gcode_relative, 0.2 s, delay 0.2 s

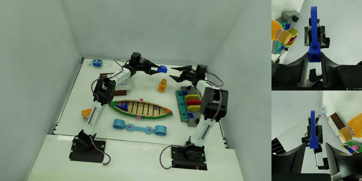R 498 -204 192, 59 75 -29, -52 9 -85, 51. L 503 -106 205, 27 -93 -24, 50 -9 86, 28. Camera -195 21 944, 56 2 -83, 7 -100 2

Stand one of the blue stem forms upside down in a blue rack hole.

T1 G91 G1 X0.1 Y0.7 Z-0.3 A-0.1 B-0.1 C-0.1 S52.3
T2 G91 G1 X0.0 Y0.0 Z0.0 A0.0 B0.0 C0.0 S0.0
